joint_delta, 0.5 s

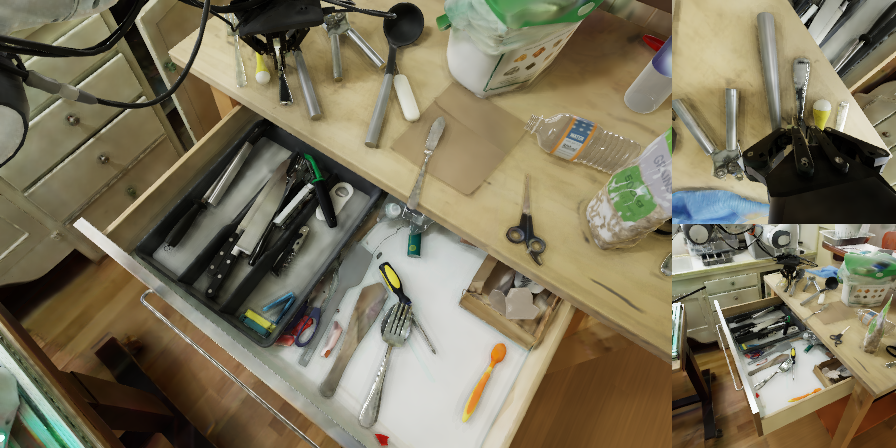R joints -4 53 16 -64 -14 116 -41, 767 77 240, 1 1 -100, -79 62 -1, 7. Camera 333 -448 850, 34 30 -89, 65 -76 0

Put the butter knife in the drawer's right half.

R499502501504507497494513
